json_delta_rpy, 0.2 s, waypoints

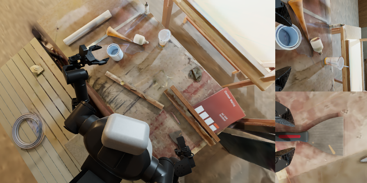R 65 -394 35, -4 -5 -100, 77 -63 0, 52. L 378 454 238, 76 -28 -59, -37 -93 -3, 92. Camera 251 -31 1166, 1 15 -99, 54 -84 -12

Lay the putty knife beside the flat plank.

{"right": {"position": {"x": 1.5, "y": 4.1, "z": -13.6}, "rotation": {"roll": 0.3, "pitch": 0.1, "yaw": 0.0}, "grip": 0.54}}
